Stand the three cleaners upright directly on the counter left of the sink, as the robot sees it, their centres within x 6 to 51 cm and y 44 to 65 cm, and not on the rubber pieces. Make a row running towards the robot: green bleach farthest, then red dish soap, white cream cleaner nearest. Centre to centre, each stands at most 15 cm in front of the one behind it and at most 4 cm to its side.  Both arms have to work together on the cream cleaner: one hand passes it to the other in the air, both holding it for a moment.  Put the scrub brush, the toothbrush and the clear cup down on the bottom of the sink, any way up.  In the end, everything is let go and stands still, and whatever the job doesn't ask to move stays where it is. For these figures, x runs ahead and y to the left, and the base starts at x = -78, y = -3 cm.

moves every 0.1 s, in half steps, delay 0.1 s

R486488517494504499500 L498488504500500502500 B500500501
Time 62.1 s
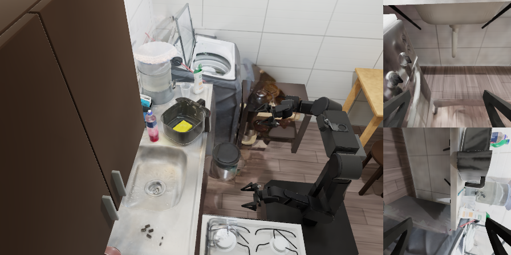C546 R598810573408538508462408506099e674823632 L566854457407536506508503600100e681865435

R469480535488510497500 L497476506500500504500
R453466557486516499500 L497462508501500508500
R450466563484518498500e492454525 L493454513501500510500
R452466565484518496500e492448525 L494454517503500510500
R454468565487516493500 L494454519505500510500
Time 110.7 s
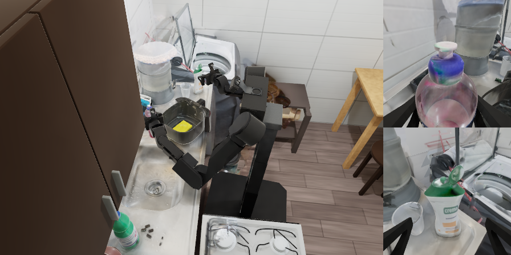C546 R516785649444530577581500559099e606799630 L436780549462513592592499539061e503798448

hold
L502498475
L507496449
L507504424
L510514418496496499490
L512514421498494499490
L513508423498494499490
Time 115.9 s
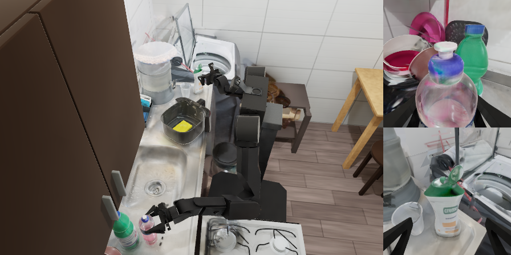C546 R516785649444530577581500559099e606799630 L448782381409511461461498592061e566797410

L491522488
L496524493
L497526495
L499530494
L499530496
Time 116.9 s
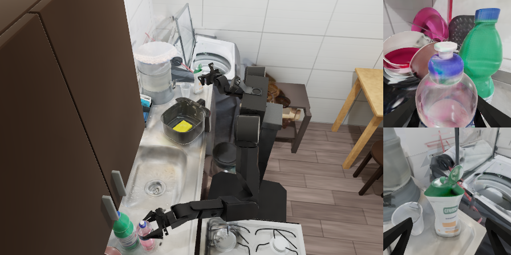C546 R516785649444530577581500559099e606799630 L446786378409510459459500591063e564797410

L502520500501500496535
L502522501501500496514
L502522500
L502522500
L502522500
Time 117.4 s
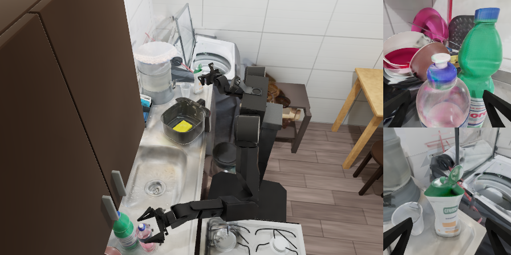C546 R516785649444530577581500559099e606799630 L446787378409510459459500591099e564797410

L502516500
L502510500
hold
hold
hold
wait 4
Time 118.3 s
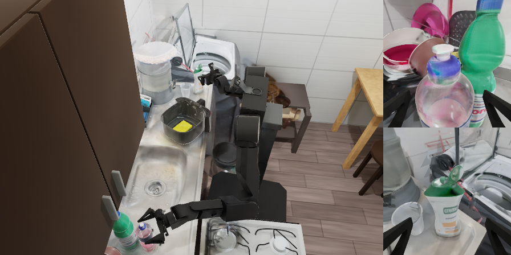C546 R516785649444530577581500559099e606798630 L446789378409511459459500591099e564798410

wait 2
R489504513500498502500
R479510525500496502500
R476514536501496498500
R473506543503494497500
R472500550504496499500
R472502550504496501500
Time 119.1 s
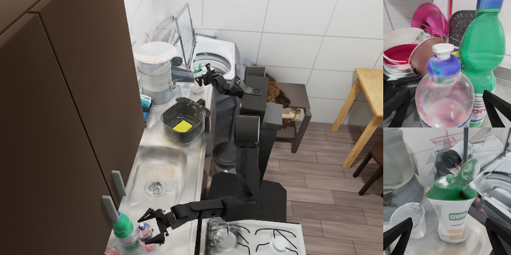C546 R510790653439532572577502564099e606797632 L446789378409511459459500591099e564798410

R474502545504496501500
R478504546
R487496534504500499460
R496492519502500500460
R500488510504500499460
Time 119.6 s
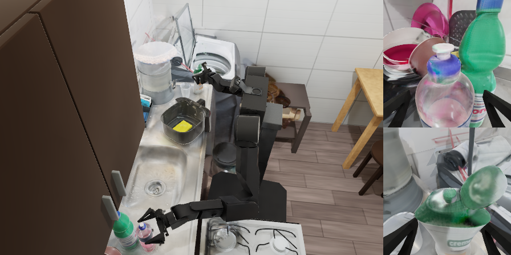C546 R504792660436531570574502567080e605796633 L446789378409511459459500591099e564798410

R500490508504500499460
R500490508502500500460
R500490508502500500460
R501466506
R501440504
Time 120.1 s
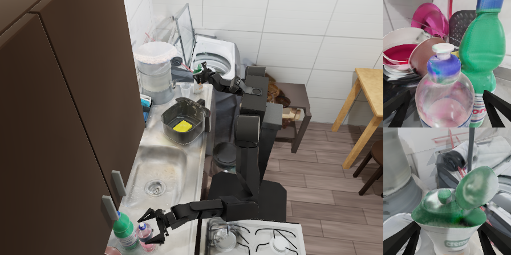C546 R504792661437533570574501567075e605795634 L446789378409511459459500591099e564798410

R499420502
R493404496506498509490
R493428496506498509490e482488512
R492460494506498507490e492500500
R499484494
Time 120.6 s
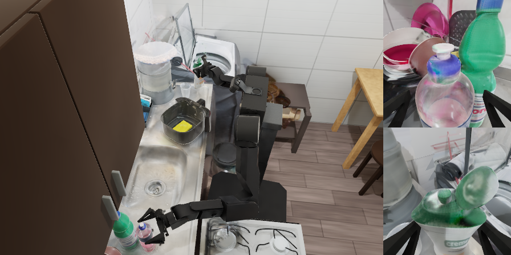C546 R505781662438533571575499566075e602790640 L446789378410511459459500591099e564798410

R499486494
R496488493
R496486493501498506490
R496488493
R499492496
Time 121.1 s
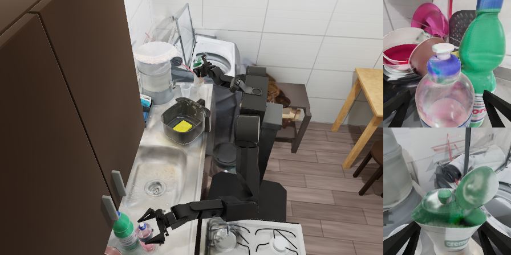C546 R504780662437532571575499566075e602790640 L446789378410511459459500591099e564798410

R500494500
R500494500
hold
hold
hold
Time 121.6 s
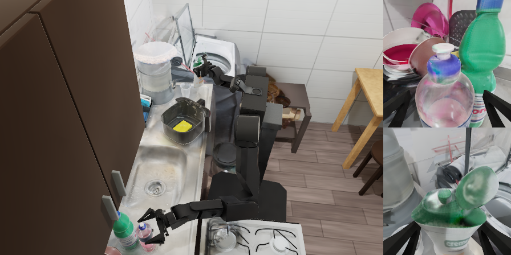C546 R504779662437531571575500567075e602789640 L446789378410511459459500591099e565798410

hold
R490476494499486496490 L523492509
R483450488499474494490 L546486520
R484418491505470495490 L560474535
R482406494507468496490 L558458538
R480416486507466496490 L550448546497504507500
R482422484505468495490 L545448553497504505500
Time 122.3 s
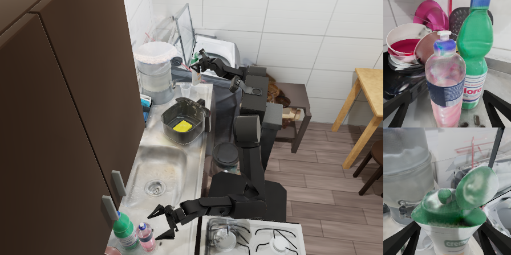C546 R499768656422537550554499584075e604780646 L457789384410514459459500591099e574799413

R482428477505468495490 L531444563497504505500
R481428472505464497490 L518440568497506507500
R486442464503464497490 L507438572497508507500
R486452464503468497490e491474512 L503442575499508506500
R486466458501468498490e486486509 L498446581499510506500
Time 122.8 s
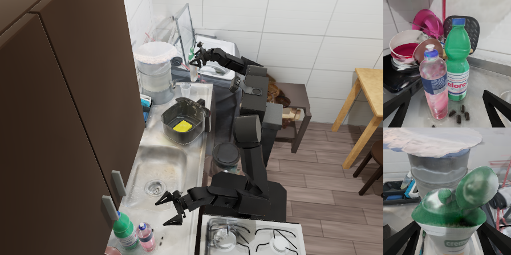C546 R494753644410539520520496598075e604770652 L464780396410515460460501591099e579801416

R485472452498468500490 L496444579500510508500
R489486451498472499490 L494448579500514508500
R488492449500474498490 L494452581500516508500
R488502441500472498490 L492460580499518506500
R488502439500472498490 L490462582500522508500
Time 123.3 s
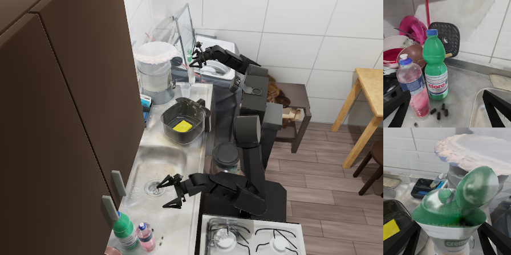C546 R491747628408538492490498599075e599769653 L463773413406514468468501595099e575802417

R489504437498472499490 L488470581500526508500
R488502433498470499490 L488474579499528506500
R490502430498470499490 L485480575499528506500e480504503
R488502431496470499490 L481480576500532508500e480502501
R488506431495470497490e451520493 L483482576502532508500
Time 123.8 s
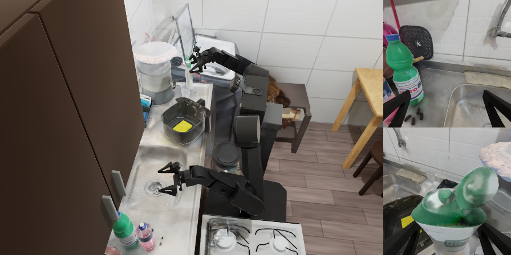C546 R489747610413537466463497593075e592769654 L460772432401512490490500600099e572803417

R487506433495470497490e444522490 L484490572499532504500
R484504432494470499490 L484488573499534504500
R484506438495472497490 L485488567497534505500
R483506436495470495490 L489484566497534505500
R483506434495470497490 L493484565497534503500
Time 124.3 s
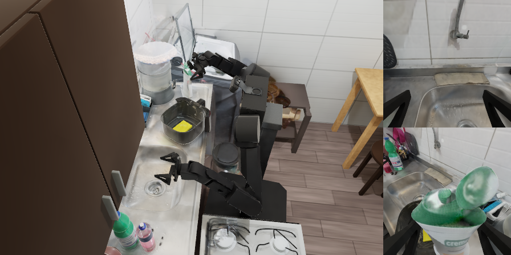C546 R488746590427535442437498578075e578773652 L457772451403509521521498598099e568802415

R481506435495472497490 L497480566497536503500
R483508434495472495490 L501478566495536503500
R482504432495470497490 L505476565495536503500
R482504432495470497490 L507476566497536503500
R480504433495470495490 L511472563495536503500
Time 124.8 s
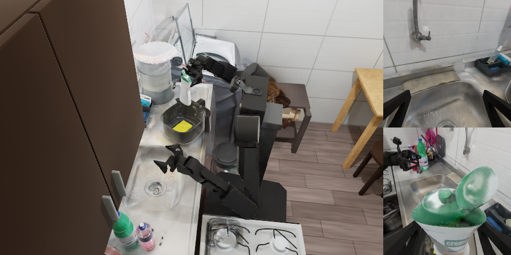C546 R487746572445533423418497557075e562776648 L459770470415509552552498586099e562797410

R480506433497470495490 L513472563497536503500
R480506431497470495490 L514472560495536503500
R480504431495470495490 L515476562497536503500
R480504433495472495490 L512476561494536501500
R481506437497474495490 L512476561494536501500
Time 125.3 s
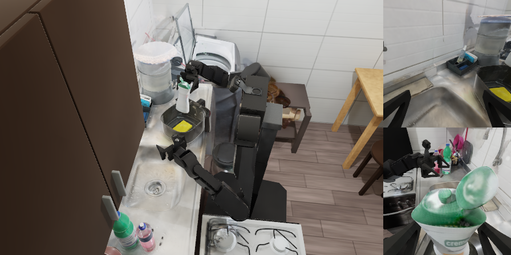C546 R485745554469531410405497532075e545778640 L464766487437509577577499563099e550792406

R483508463499484494490 L512474561495534503500
R485508489501496494490 L514478560496534501500
R489508505501502494490 L516480562496536501500
R493506504 L513478558495536503500
R493506504 L512478559495536503500
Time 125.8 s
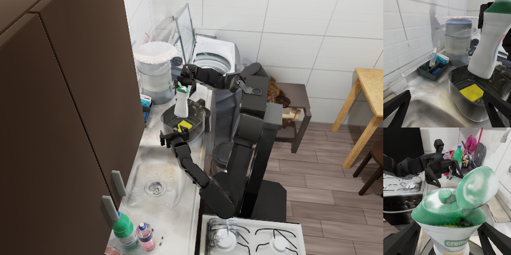C546 R484745547479530407402498522075e537778634 L470762504466510594594500534099e533789408

R493506504 L510478559496534501500
R495506503 L510478561498534500500
R497502503 L515478564500534500500
L505484540500520500500
L503486532500516500500
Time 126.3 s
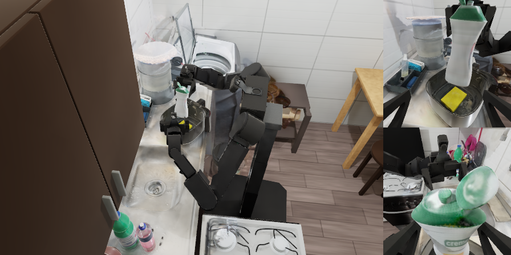C546 R483746547479531407402499522075e537778634 L475758519496513599600501504099e516785416

L508488535498520499500
L508480541500522502500
L502482526500514502500
L500490518500510500500
L504490518500510500500
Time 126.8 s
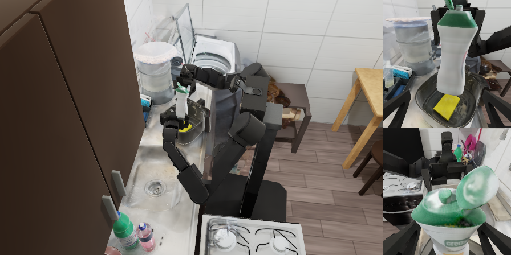C546 R483746547479531407402500522075e537778635 L477757527511514598599500489099e507784422

L503486520500510500500
L504486516500510502500
L501488514500508502500
L501488514500508500500
L503488514500508502500
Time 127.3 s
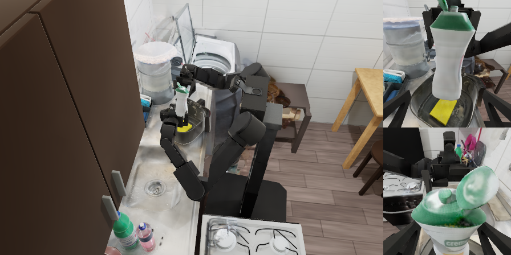C546 R483746547479531407402500522075e537778635 L478756531519514597598499480099e503783426

L500488510
L499490506
L499492502
L500490500
L498490500
L500490500
L500490500
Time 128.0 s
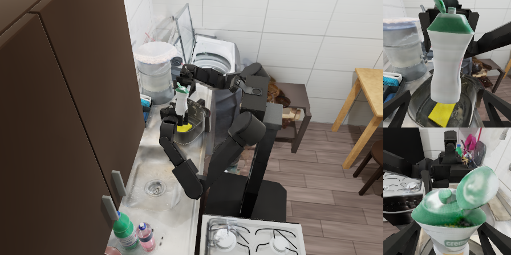C546 R483746547479531407402500522075e537778635 L479755533522514597598500478099e501783428

L500494500
L500496500
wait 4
L506500519
L511504537
L520504551
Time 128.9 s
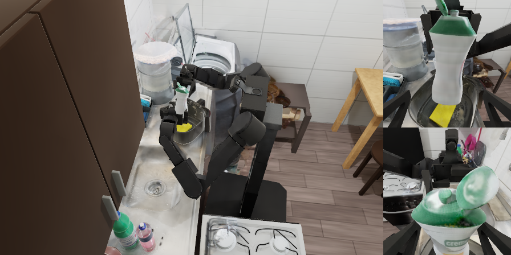C546 R483746547479531407402500522075e537778635 L478755535521514597598500479099e500783429

L522502552
L520498532
L517496527
L513498528
L518498533
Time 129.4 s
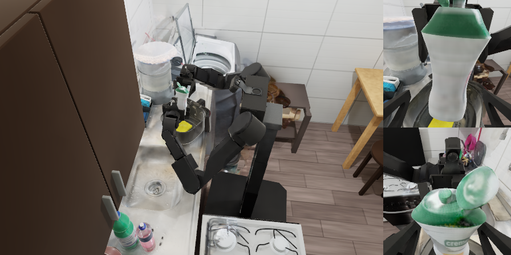C546 R483746547479531407402500522075e537778635 L480757544521514597598499479099e498787438

L516498523
L512498516
L509498514
L512496516
L510496516
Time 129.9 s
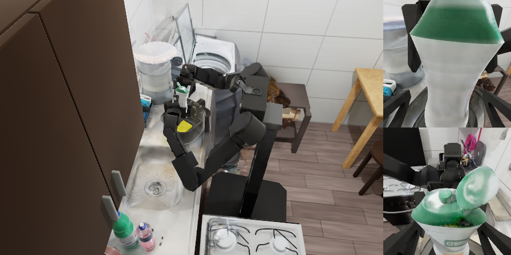C546 R483746547479531407402500522075e537778635 L482758549522514597598499478099e497789442

L510496516
L510498516
L509498510
L507496503500502500460
L504496499500502500460
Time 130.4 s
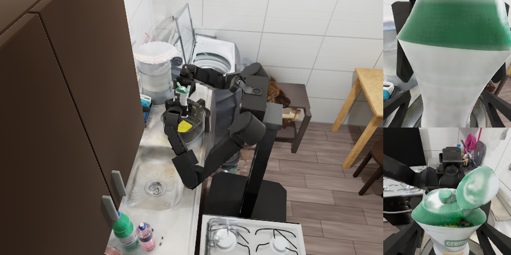C546 R483746547479531407402500522075e537778635 L483758553522514596597499478092e497790445

L502496500500500502460
L502496500500500500460
L502496500502500500460
L502496500500500502460
hold
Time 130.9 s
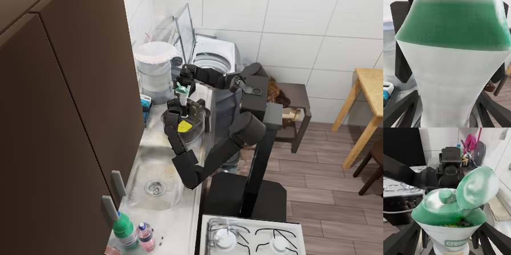C546 R483746547479531407402500522075e537778635 L483758553522514596597499478078e497790445

L502496500
L502496500
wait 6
R500500498500500500526
R500500498500500500526
R500500500500500500523
R500500500500500500505
hold
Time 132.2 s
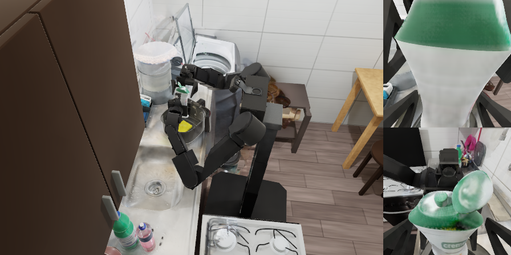C546 R483746547479530407402500522099e537778635 L484758553523515596597500477078e497790445

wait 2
R507492523 L492496475
R511484547 L486492450
R510484571502506500500 L477492429500494498490
R507484576502508500500 L474496422498490500490
R509498574503516497500 L486502423500488500490
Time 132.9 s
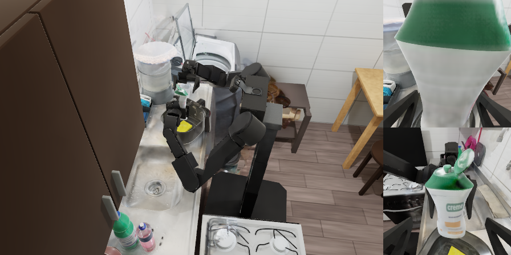C546 R486743555479530407402499522099e543776640 L482756544523514596597500477078e499788438

R509510574503524495500 L491506424500484498490
R516530570503530495500 L496508423500480498490
R520538561505536495500 L498508422498476500490
R524542552505536495500 L503512423498472500490
R528540549507534496500 L505514425498470500490
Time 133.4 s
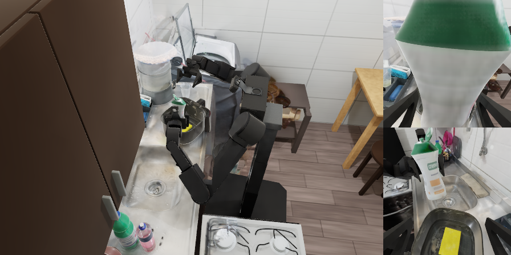C546 R486747573457533416412503547099e561774648 L479758527506514599600499494078e511787422

R526542549507534494500e595490521 L510516426499470502490
R524540550507536496500 L510514426499470502490
R526542549507536494500 L508514426500472500490
R527542545505534495500 L508514426498470500490
R525542546507534494500 L506514427498470500490
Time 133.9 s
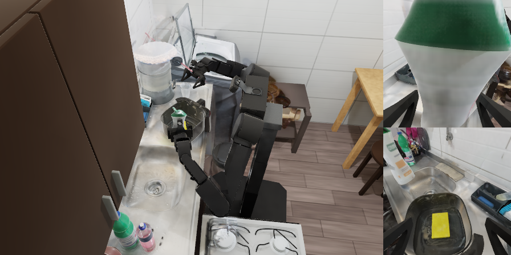C546 R490758588432538437434505575099e583774652 L479762509479513597598499522078e532788408

R525540546507534494500 L510514428498472500490
R525538546505534497500 L506514427496470501490
R525540546505534495500 L506514427496470501490
R524540544504534493500 L506512429498470500490
R522536542505534495500 L506512429500470500490
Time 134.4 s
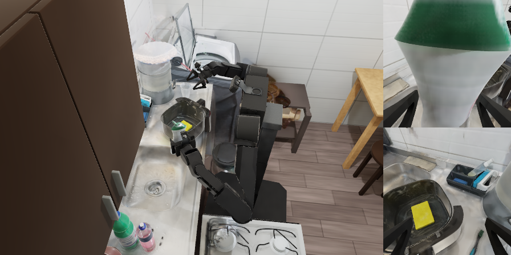C546 R493769602417544466464504593099e599775650 L479766491453514587588499547078e555786401

R522538540503534495500 L507512431500470500490
R521540538501532496500e532536470 L507514431501468498490
R521542538501532496500e527542465 L507512431502468500490
R518540541499536496500 L507512431500468500490
R520542541501536494500 L507514431502470500490
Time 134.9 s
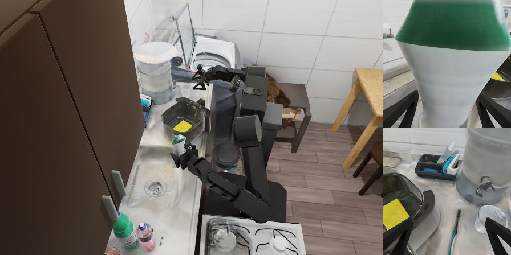C546 R497779617412548498498499600099e607780645 L479770473431515571572500570078e576787402

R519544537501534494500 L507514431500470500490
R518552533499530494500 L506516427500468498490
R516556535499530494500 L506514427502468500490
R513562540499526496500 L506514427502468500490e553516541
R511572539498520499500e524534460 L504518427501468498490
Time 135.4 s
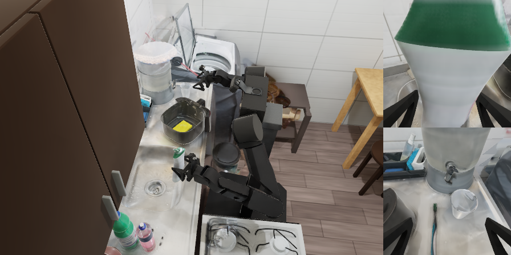C546 R501786629416548527528496596099e610787639 L480773455415514550551500586078e591790410

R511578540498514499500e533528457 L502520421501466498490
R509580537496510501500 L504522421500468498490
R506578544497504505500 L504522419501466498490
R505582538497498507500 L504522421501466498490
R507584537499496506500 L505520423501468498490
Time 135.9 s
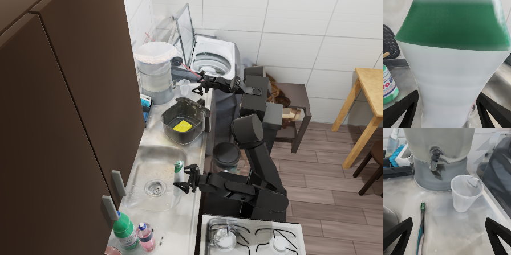C546 R501801637414541531533498594099e617792632 L480777438404514524525501597078e599794418

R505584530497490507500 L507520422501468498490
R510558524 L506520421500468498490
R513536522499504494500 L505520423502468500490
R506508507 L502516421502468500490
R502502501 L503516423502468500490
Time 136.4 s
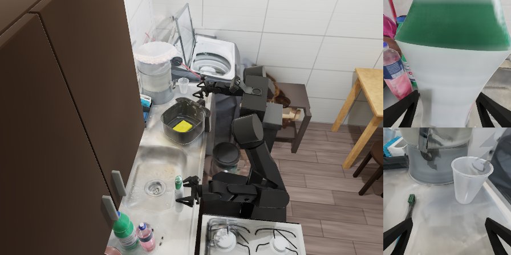C546 R501813642411537526528499596099e620791630 L480782419401515497497501600078e602798425

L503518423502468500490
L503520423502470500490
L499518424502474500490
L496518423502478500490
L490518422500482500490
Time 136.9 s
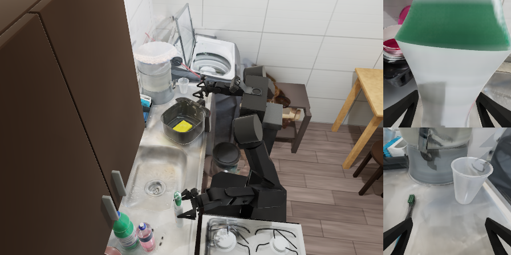C546 R501813642411537526528499596099e620791630 L480786402405515474473500596078e599802428

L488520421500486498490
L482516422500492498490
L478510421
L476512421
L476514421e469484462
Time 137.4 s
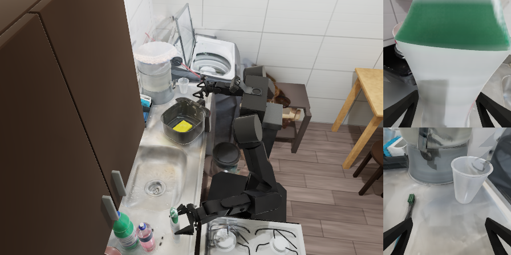C546 R501813642411537526528499596099e621791630 L476792386407515467466499594078e594802424

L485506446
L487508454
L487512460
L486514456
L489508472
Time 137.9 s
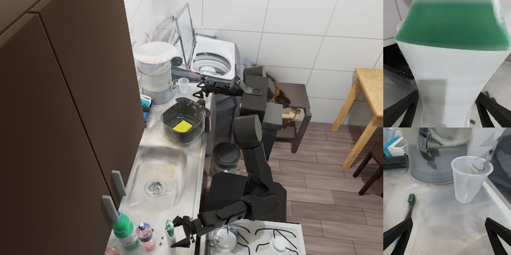C546 R501813642411537526528500596099e621791630 L473797375407515466465499594078e590800419

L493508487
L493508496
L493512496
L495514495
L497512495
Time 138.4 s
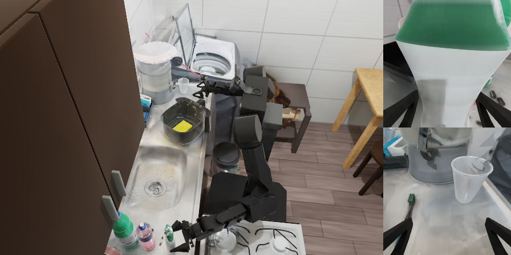C546 R501813642411537526528500596099e621791630 L472800372407515466465499594078e588800419

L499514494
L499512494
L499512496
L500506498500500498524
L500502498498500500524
